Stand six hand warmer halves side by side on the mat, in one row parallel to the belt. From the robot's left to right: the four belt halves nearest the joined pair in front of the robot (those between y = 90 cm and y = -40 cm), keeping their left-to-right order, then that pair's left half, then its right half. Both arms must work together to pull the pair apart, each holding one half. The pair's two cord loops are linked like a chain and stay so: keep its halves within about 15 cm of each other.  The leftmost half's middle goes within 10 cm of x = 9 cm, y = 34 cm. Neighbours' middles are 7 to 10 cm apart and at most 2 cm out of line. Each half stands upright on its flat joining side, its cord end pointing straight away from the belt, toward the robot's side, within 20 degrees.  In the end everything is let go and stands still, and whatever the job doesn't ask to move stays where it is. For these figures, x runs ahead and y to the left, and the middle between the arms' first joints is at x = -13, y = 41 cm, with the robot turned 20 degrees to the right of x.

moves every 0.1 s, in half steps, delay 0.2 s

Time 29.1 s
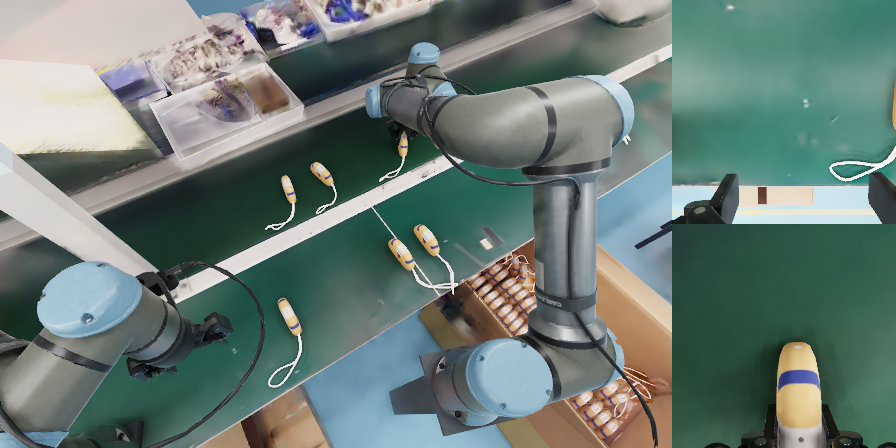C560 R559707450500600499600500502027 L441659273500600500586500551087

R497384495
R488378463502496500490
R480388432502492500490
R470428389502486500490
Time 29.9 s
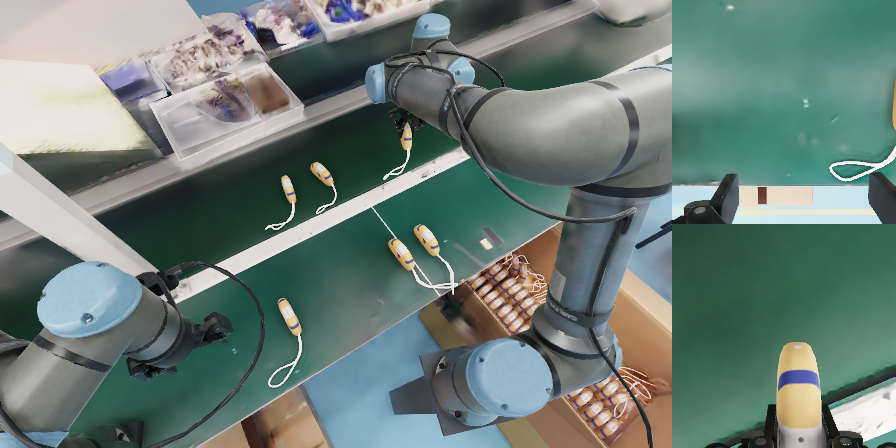C560 R553679426500600499599500512027 L441659273500600500586500551087

R461496357502480500490
R461496357502480500490
R461496357500482500490
R461496355500482500490
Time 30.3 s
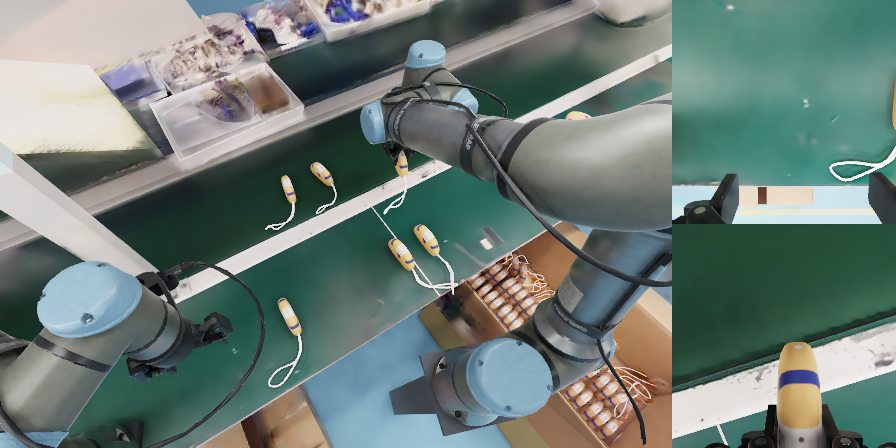C560 R546679399500600500597500524027 L441659273500600500586500551087

R461498355502482500490
R461498355502482500490
R461498357502482500490
R461498357500482500490
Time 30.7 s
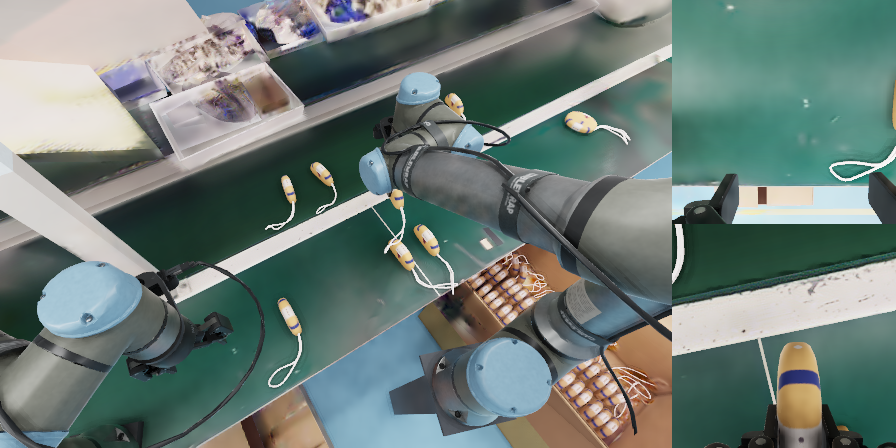C560 R539679372500600500594500535027 L441659273500600500586500551087

R461498355500482500490
R465520368500484500490
R467540376500484502490
R477570415500488502490
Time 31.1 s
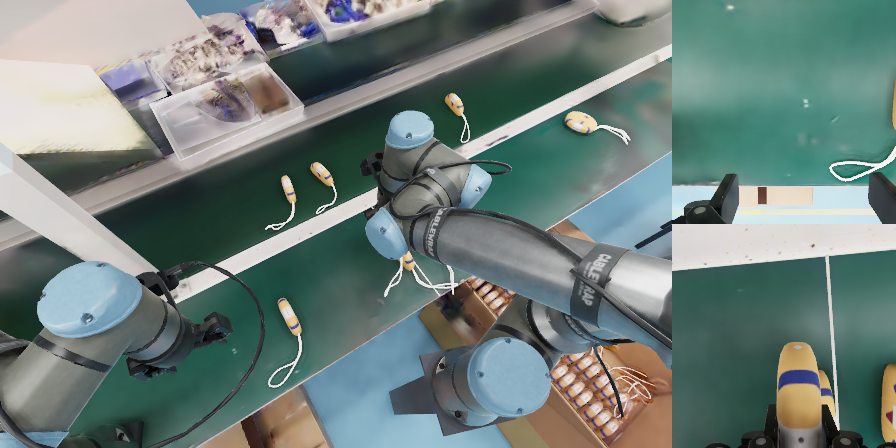C560 R531681343501600500589500546027 L441659273500600500586500551087

R484584441500492500490
R493580476
R496562489
R500530500
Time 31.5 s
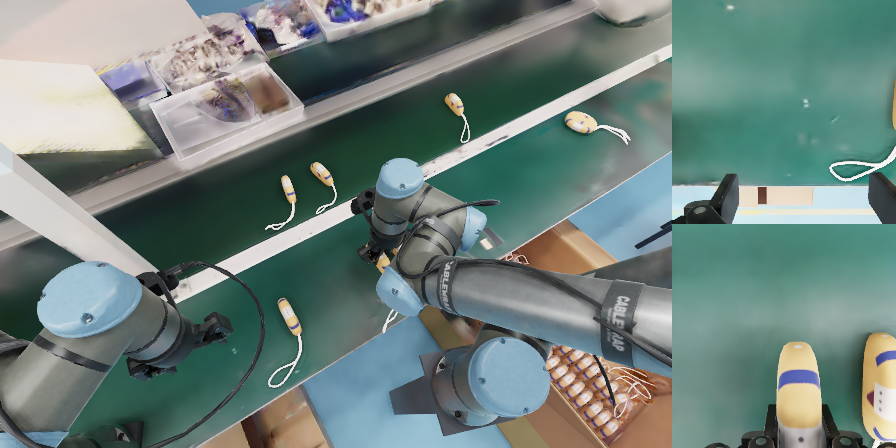C560 R529695333501600500587500550027 L441659273500600500586500551087

R500512500
hold
hold
R500510502
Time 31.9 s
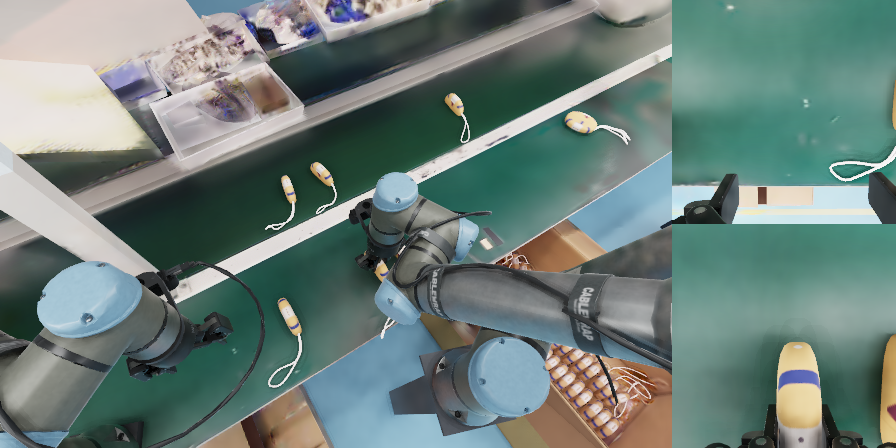C560 R529698333501600500587500550027 L441659273500600500586500551087

R500520502
R500526502
R500522502
R500514500
R502506500
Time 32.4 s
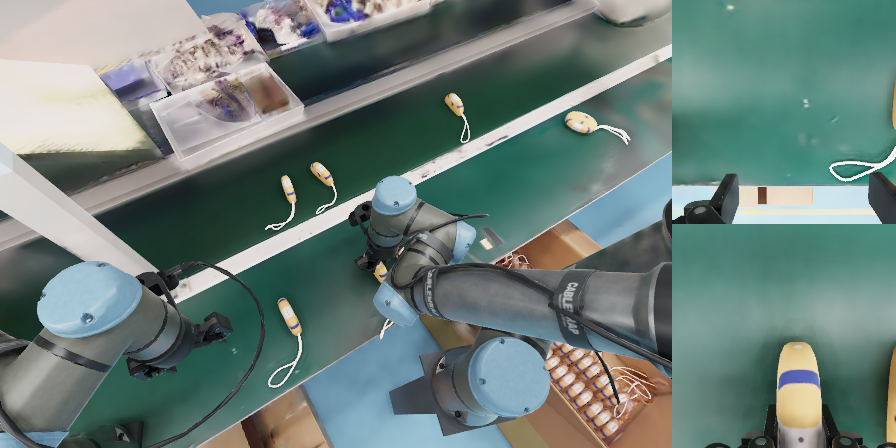C560 R528702333501600500587500550027 L441659273500600500586500551087

R502500500502500500521
R500500500502500500521
R500500500500500502521
R498500500500500502515
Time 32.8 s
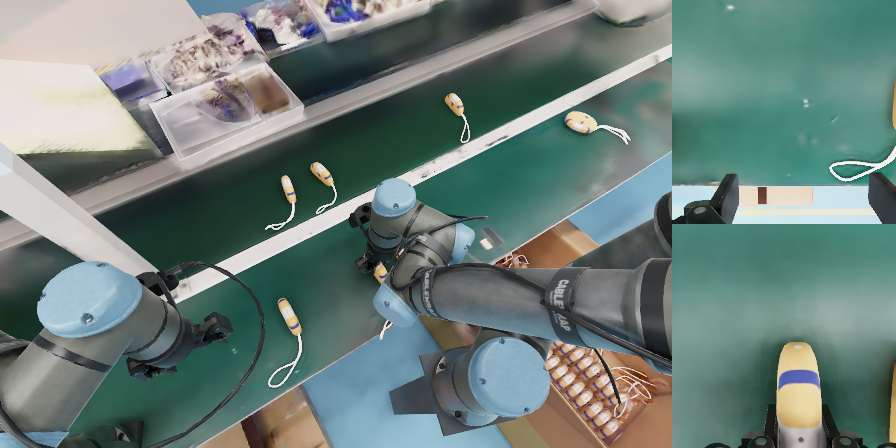C560 R529702333500600500587499550039 L441659273500600500586500551087

hold
hold
hold
hold
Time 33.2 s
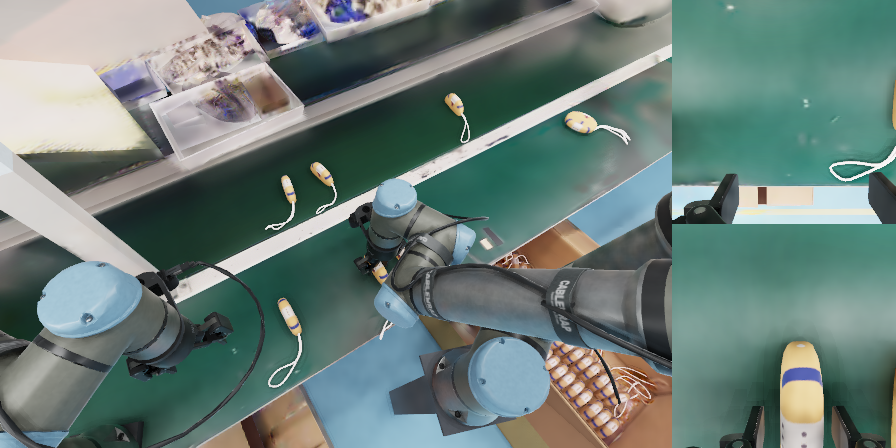C560 R528702333500600500587500550048 L441659273500600500586500551087

R500476500
R500454500
R496416507
R495398513
R478406546500496500507
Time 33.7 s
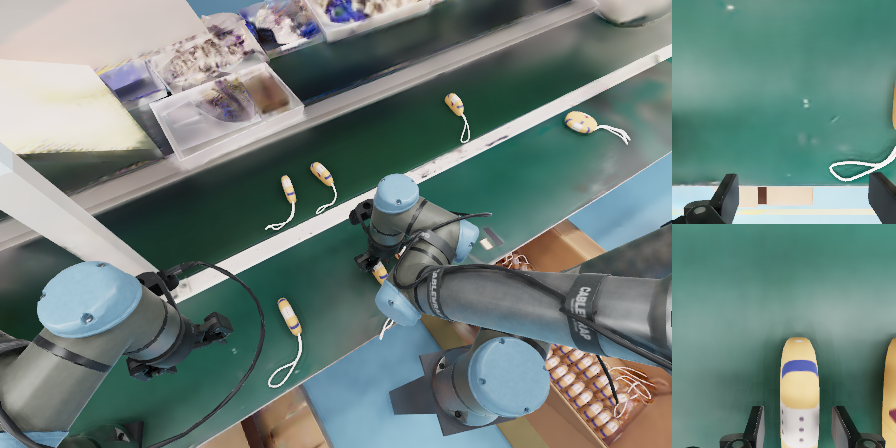C560 R529695333500600500587500550048 L441659273500600500586500551087

R466432574500494500507
R448468610500492500507
R443488625500492500500
R439502634500490498500
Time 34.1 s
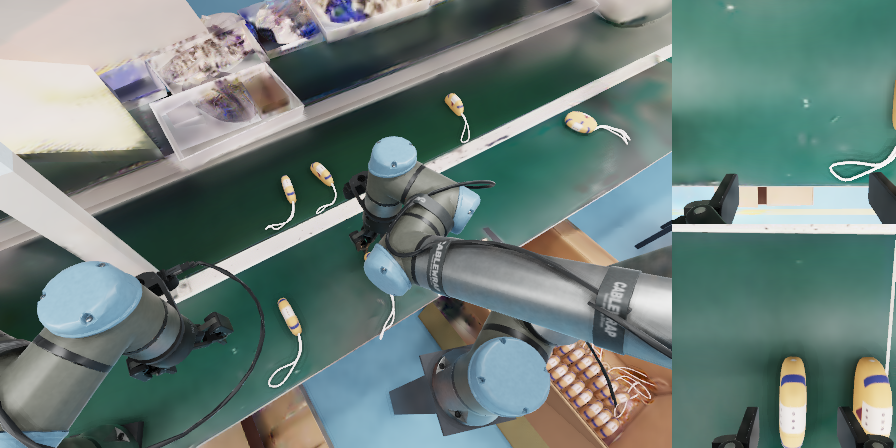C560 R521681348500600500585500553055 L441659273500600500586500551087

R440502637500490498500
R441504635500490500500
R440506637498490500500
R439510634498490500500
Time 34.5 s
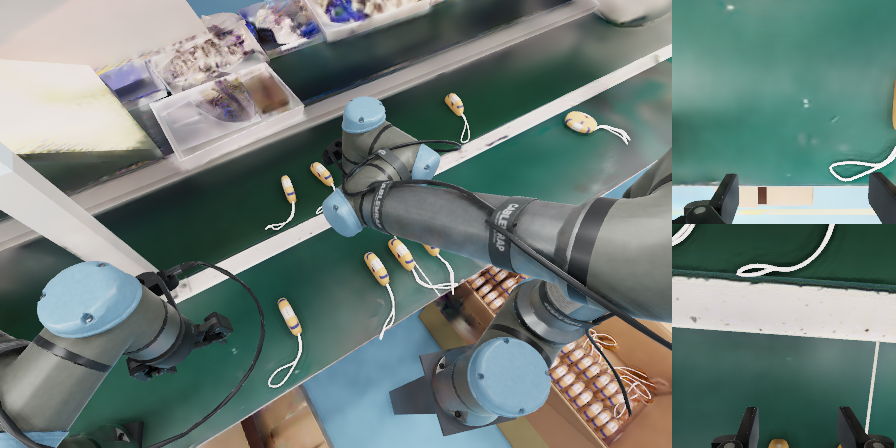C560 R510681373500600500581500558055 L441659273500600500586500551087

R439512634500490500500
R439522630500490500500
R439526632500490500500
R446530619498492498500
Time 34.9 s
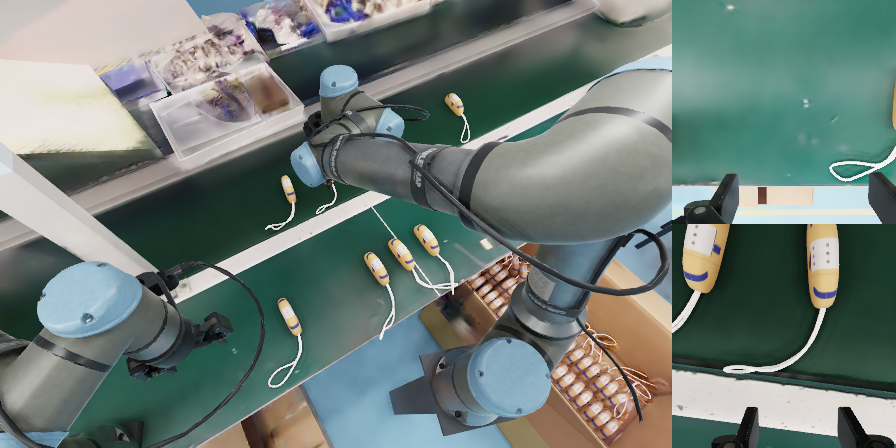C560 R500683395500600500578500563055 L441659273500600500586500551087

R455530607500494500500
R468526575500494500500
R476520556
R489510524
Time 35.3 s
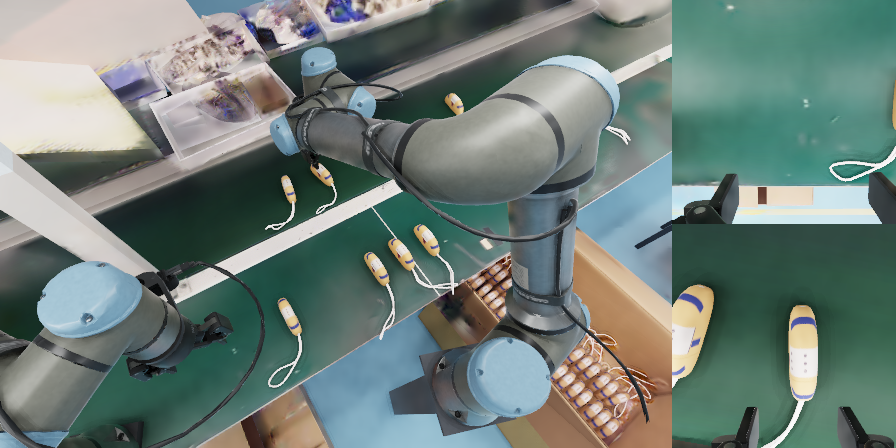C560 R491688415500600500575500566055 L441659273500600500586500551087

R496504511
hold
hold
hold
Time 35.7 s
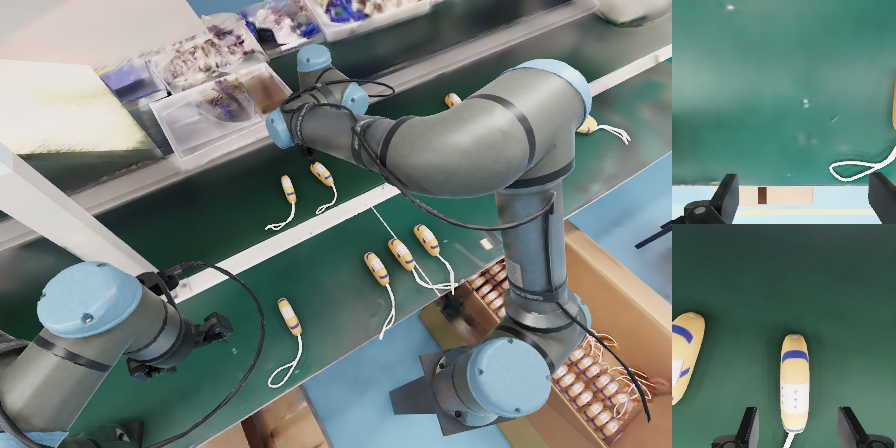C560 R489689418500600500574500567055 L441659273500600500586500551087

R502518498
R505538497
R505564495
R505574495500502500500
R505568497
R502556498
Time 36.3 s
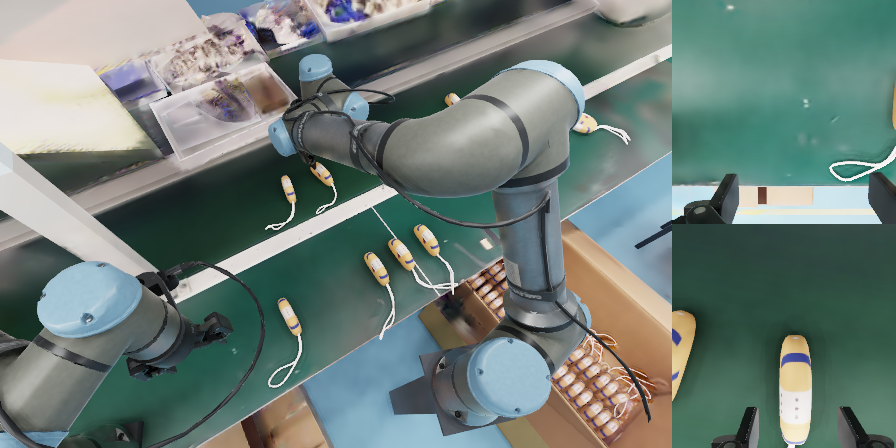C560 R490698417500600500574500567055 L441659273500600500586500551087

R502542500
R500534498
R500520498
R500510498
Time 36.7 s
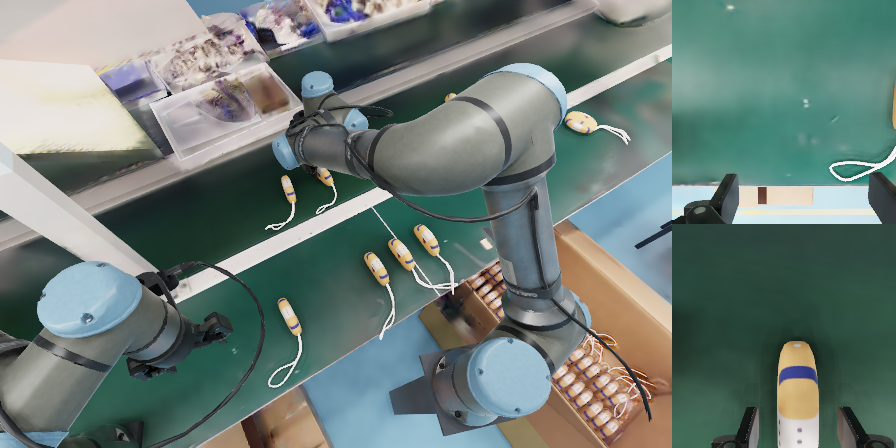C560 R490706417500600500575500567055 L441659273500600500586500551087

R500504500498500500460
R500502500498500500460
R500500500500500500460
R502500500500500500461
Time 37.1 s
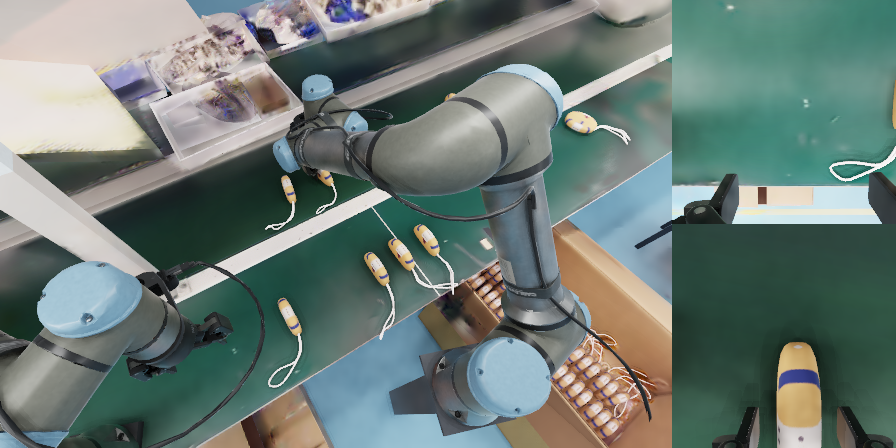C560 R490707417500600500575500566039 L441659273500600500586500551087

R500500500500500500473
R500500500500500498473
R500500500500500500473
hold
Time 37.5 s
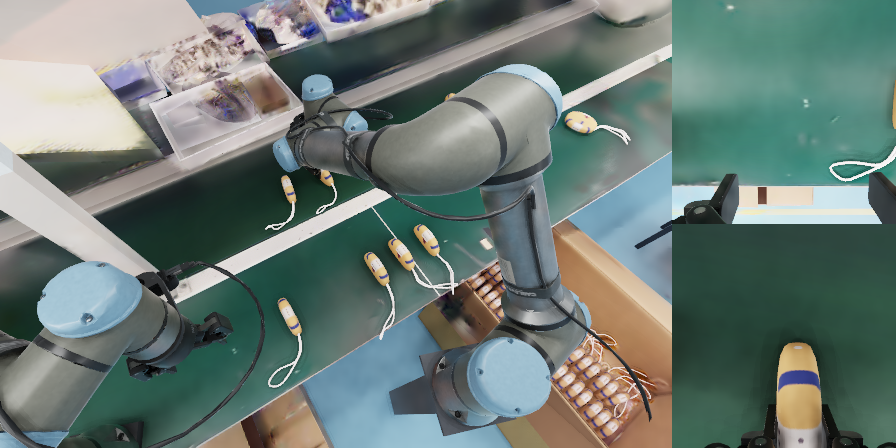C560 R491707417500600500575500566027 L441659273500600500586500551087

hold
R500476500
R500450500
R500406498
